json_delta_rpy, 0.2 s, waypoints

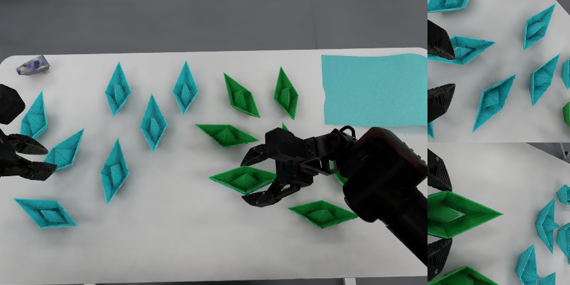R 423 -57 54, 1 68 -73, 100 1 2, 67. L 443 350 125, 26 -32 -91, -79 -62 0, 37. Camera 152 1 857, 42 1 -91, 1 -100 0

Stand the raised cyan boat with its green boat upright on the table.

{"right": {"position": {"x": -3.5, "y": -1.9, "z": -26.4}, "rotation": {"roll": -0.2, "pitch": 0.7, "yaw": -0.3}, "grip": 0.68}, "left": {"position": {"x": -4.4, "y": 45.2, "z": -2.3}, "rotation": {"roll": 0.0, "pitch": 0.5, "yaw": 11.3}, "grip": 0.40}}
